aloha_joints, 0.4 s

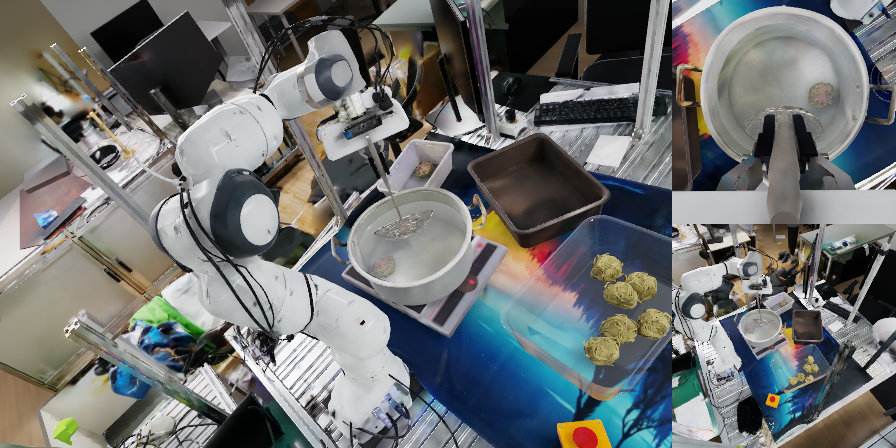R joints 8 -23 20 -127 -3 90 13, 333 160 381, -18 -27 -95, -84 54 0, 12. Camera -93 -518 1006, 26 70 -66, 69 -62 -38
[0.142, -0.403, 0.353, -2.225, -0.049, 1.572, 0.234, 0.15]

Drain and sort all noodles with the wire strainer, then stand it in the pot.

[0.152, -0.670, 0.228, -2.470, 0.035, 1.711, 0.100, 0.00]
